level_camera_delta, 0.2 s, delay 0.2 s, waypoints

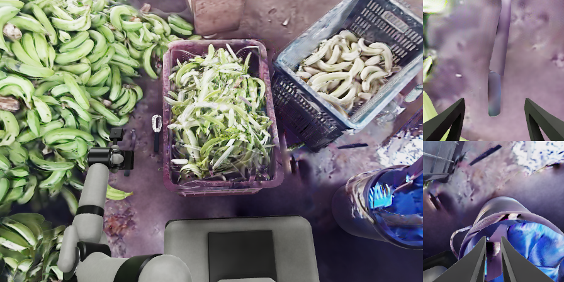R 610 653 184, 6 99 14, 93 0 -37, 15. L -306 960 232, -1 98 21, 100 1 0, 60. Camera 1032, 3 95 31, 100 -3 0

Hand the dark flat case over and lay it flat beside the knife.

R494440508503501498485 L501499500500499500499
